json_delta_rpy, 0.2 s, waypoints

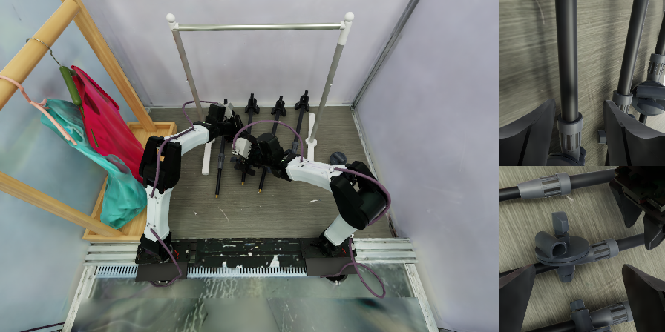R 351 -13 114, 52 67 -52, 85 -36 38, 86. L 482 -4 74, 46 -63 -62, -15 -75 65, 47. Camera -111 -19 849, 49 0 -87, -3 -100 -1

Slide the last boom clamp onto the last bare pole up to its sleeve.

{"right": {"position": {"x": -18.6, "y": -43.0, "z": 4.8}, "rotation": {"roll": 2.8, "pitch": 7.4, "yaw": -11.9}}, "left": {"position": {"x": -12.3, "y": 15.2, "z": 4.6}, "rotation": {"roll": 7.3, "pitch": 0.7, "yaw": 0.5}}}
